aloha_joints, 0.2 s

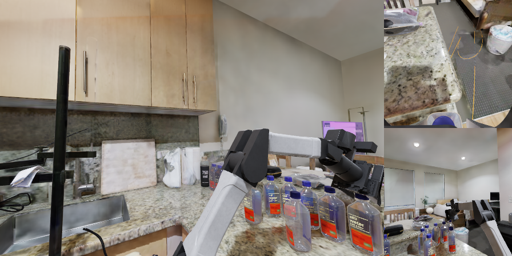R joints -13 125 118 -25 0 0, 589 -137 162, 82 -19 -54, -22 -98 0, 59. Camera -128 -317 376, 48 87 6, 88 -48 -3
[-0.229, 2.182, 2.053, -0.438, -0.005, -0.004, 0.79]

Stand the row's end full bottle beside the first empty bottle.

[-0.223, 2.203, 2.084, -0.429, 0.000, 0.000, 0.79]
